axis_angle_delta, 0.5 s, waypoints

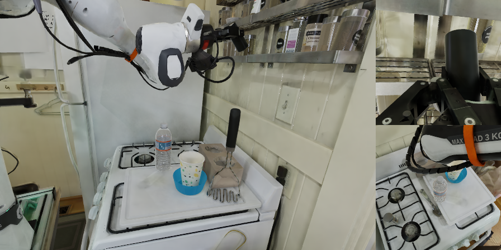R 728 20 592, 99 -1 15, 3 99 -13, 38. Camera 259 -536 493, 45 83 -32, 89 -46 6

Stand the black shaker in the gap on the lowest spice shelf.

position: 5.0 -0.7 -1.6; rotation: -0.33 -0.94 -0.05 2.9; gripper: 0.0
